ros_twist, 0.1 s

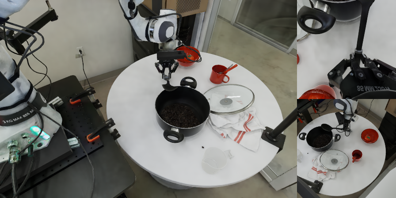R 618 77 57, -13 -21 -97, -84 55 -1, 27. Camera 141 -474 690, 36 56 -75, 82 -56 -3

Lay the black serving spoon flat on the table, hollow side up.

twist: {linear: {x: 0.006, y: 0.033, z: 0.079}, angular: {x: 0.01, y: -0.01, z: -0.04}}
gripper: {position: 0.000}
